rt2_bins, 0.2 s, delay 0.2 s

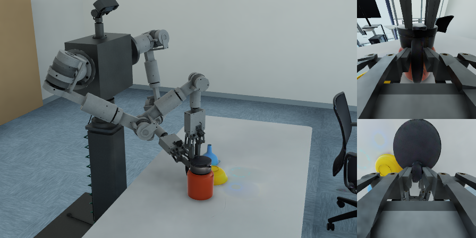R 423 -59 190, 1 0 -100, -49 -87 0, 22. L 405 -44 133, 81 -52 -28, -54 -84 1, 24. Camera 928 -1684 976, -32 88 -34, 94 34 0

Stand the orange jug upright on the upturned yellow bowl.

0 129 130 127 128 128 110 255 128 128 128 128 128 128 255
